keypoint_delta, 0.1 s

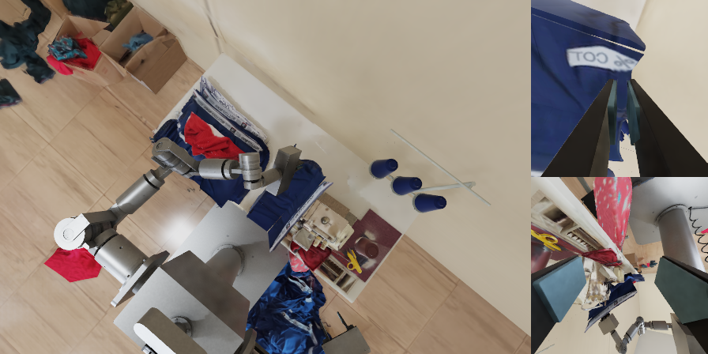R 262 1178 -442, -33 67 66, -89 1 -46, 70. L 120 1013 159, 55 77 32, 27 -53 81, 9. Camera 1308, 0 99 11, 100 0 0

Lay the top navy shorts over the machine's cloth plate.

R500500500504500502496500498 L503508502497504494502495508
